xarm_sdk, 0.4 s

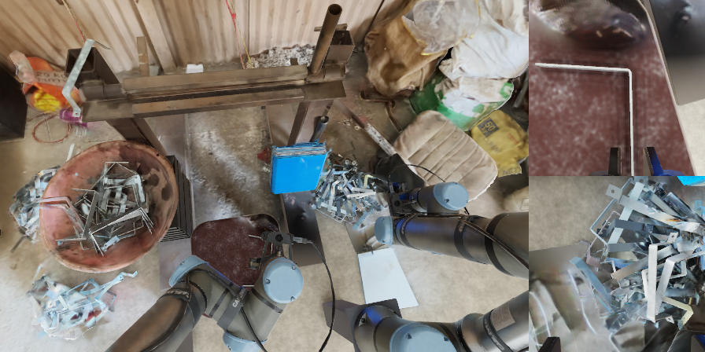R 382 -539 345, 18 0 -98, 98 -1 18, 86. L 244 -49 452, 15 -4 -99, -26 -97 0, 19. Camera 228 23 1286, 33 -11 -94, -16 -99 6
right.set_servo_cartesian([382.1, -538.6, 344.6, 169.8, -0.3, 89.7])
right.set_gripper_position(839)
left.set_servo_cartesian([243.9, -49.2, 451.6, -179.9, -9.1, -15.2])
left.set_gripper_position(182)

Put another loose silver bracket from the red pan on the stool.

right.set_servo_cartesian([382.1, -538.6, 344.5, 169.7, -0.2, 89.7])
right.set_gripper_position(845)
left.set_servo_cartesian([245.3, -14.5, 552.2, -180.1, -9.3, -15.2])
